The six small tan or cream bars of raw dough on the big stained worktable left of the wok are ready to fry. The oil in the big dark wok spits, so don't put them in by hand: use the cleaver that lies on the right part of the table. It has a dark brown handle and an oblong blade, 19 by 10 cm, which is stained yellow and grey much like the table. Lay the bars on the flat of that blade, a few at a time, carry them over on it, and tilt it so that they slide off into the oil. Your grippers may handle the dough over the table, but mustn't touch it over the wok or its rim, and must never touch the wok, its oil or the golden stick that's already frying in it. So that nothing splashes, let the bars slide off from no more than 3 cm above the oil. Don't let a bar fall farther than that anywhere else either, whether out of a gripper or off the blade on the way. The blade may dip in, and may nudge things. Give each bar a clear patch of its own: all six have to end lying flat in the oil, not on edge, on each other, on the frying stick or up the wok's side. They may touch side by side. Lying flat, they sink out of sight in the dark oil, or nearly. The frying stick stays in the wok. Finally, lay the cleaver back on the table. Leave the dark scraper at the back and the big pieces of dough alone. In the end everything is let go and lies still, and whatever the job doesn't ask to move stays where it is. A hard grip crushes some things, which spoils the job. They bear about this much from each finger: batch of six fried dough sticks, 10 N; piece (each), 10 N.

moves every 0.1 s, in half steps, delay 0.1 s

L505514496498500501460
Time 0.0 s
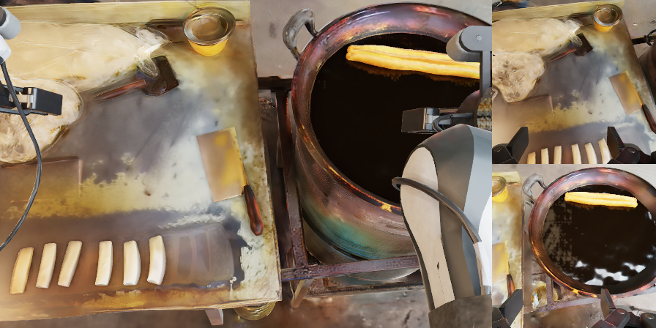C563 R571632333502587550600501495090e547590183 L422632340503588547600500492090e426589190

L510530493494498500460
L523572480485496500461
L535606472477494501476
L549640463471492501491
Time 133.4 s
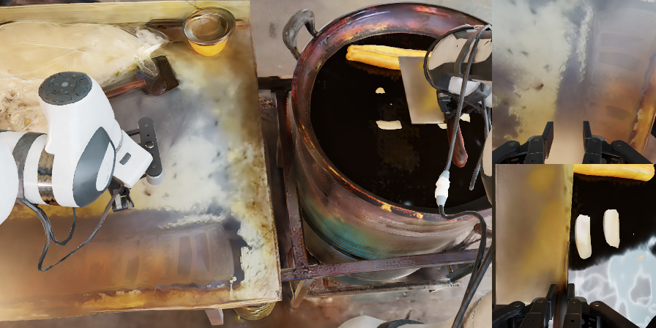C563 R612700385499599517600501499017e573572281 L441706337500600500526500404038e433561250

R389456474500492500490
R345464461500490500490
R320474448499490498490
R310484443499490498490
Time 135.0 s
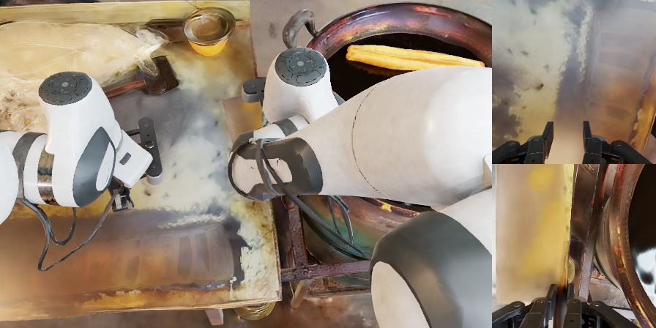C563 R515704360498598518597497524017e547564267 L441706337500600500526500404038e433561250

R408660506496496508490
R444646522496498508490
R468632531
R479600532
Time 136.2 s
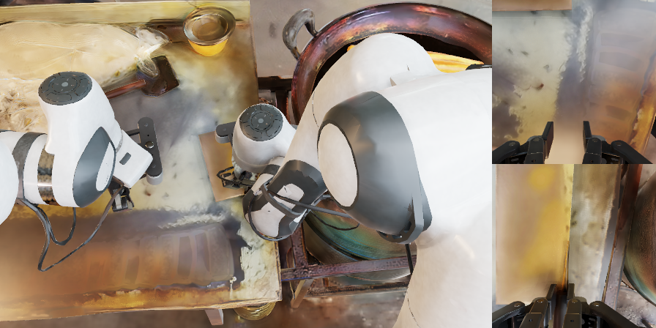C563 R503735358495599516597500526017e543579295 L441706337500600500526500404038e433561250

R485522513
R485522513
R485520513
R487520511
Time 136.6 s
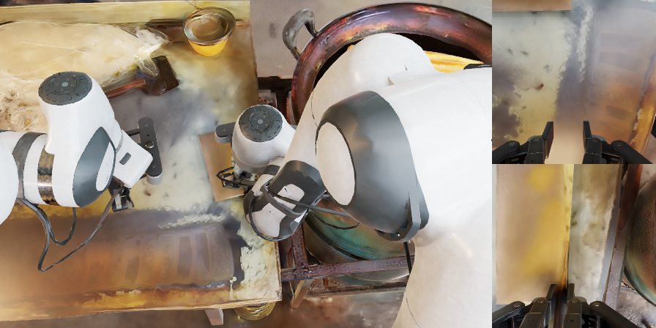C563 R502736359495598517597500526017e543580296 L441706337500600500526500404038e433561250

R490516507
R493510504
hold
R502496499
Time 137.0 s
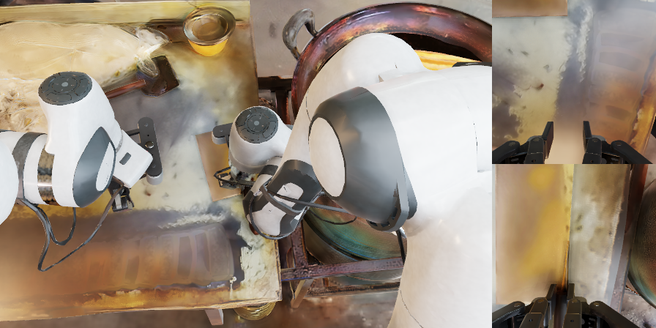C563 R501738360494598517597501526017e542582299 L441706337500600500526500404038e433561250

R505496494
R505496494
R505496494
R505496494
R505496494
R505496494
R505496494
R505496494
R505496494
R505496494
R505496494
R505496494
R505496494
R503496497
R504496499
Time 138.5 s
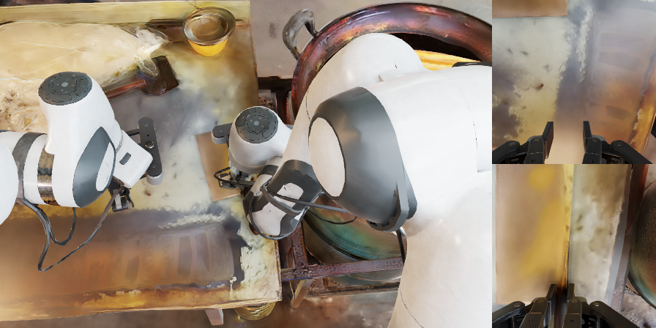C563 R501738360495598517596501526017e542582299 L441706337500600500526500404038e433561250

R503496501
R501496504
R501496504
R499498504
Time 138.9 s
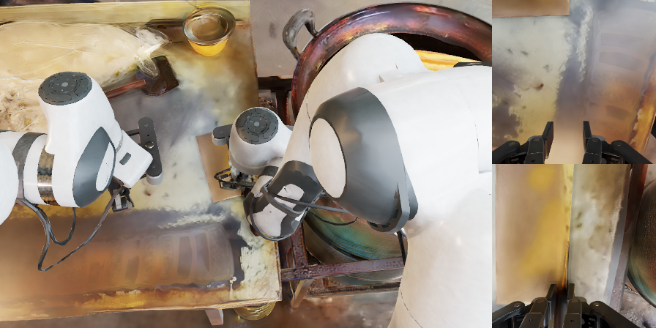C563 R501738359495598517596501526017e542582298 L441706337500600500526500404038e433561250

R499498504500500500521
R499498504500500500521
R499498504500500500521
R499502503500500500511
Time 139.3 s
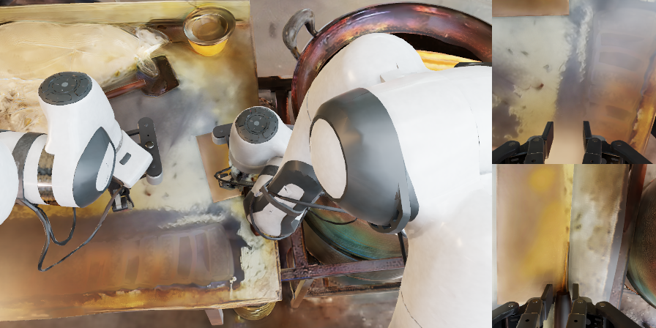C563 R501738360495598517596500526033e542581298 L441706337500600500526500404038e433561250

R499508496
R500512494
R498512494
R498510494
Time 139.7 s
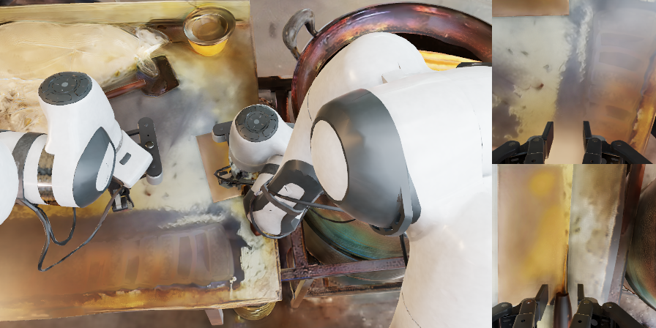C563 R501737360495598518597500526038e542581297 L441706337500600500526500404038e433561250

R497510497
R497508497
R496508499
R496508501
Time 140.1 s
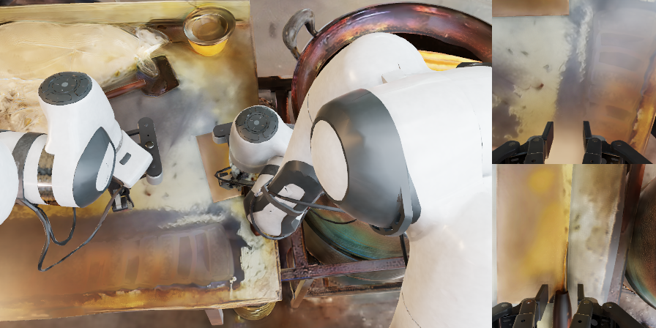C563 R501737359495598517596500526038e542581297 L441706337500600500526500404038e433561250

R496506501
R494492502
R495478504
R504444499
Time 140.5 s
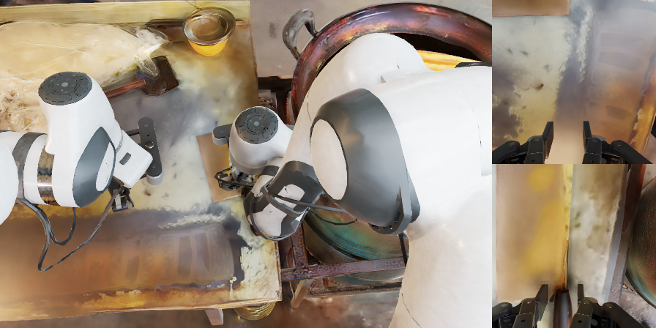C563 R501738359495598517596500526038e543581297 L441706337500600500526500404038e433561250

R517412495
R553382475
R587364451
R624362423503498495500
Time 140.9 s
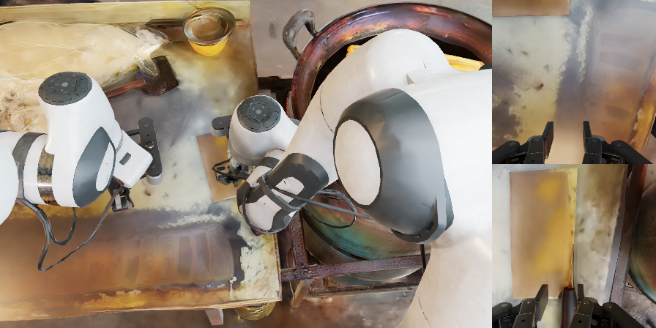C563 R500730359492598515597504525038e547577292 L441706337500600500526500404038e433561250

R649366402503496491500
R664374389505496488500e437420222
R670374383506496487500e424446201
R663372387509496489500e433472196
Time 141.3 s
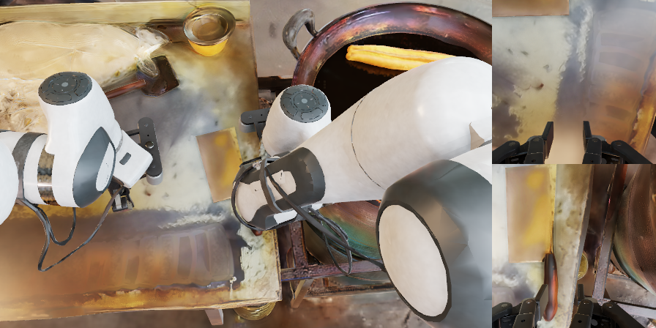C563 R516715349491599513597506525038e549565269 L441706337500600500526500404038e433561250

R651366393510496493500e449498195
R611382419513498494500
R571406440513498496500
R530442463510496499500
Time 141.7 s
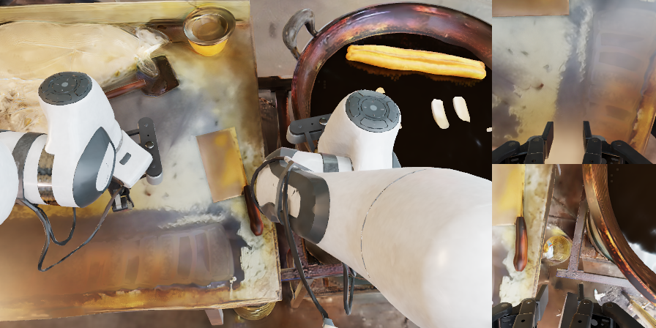C563 R538701336496599513597501525038e542562238 L441706337500600500526500404038e433561250

R508468479507496502500
R497482490506494505500
R492488496504494505500
R491488499504496507500
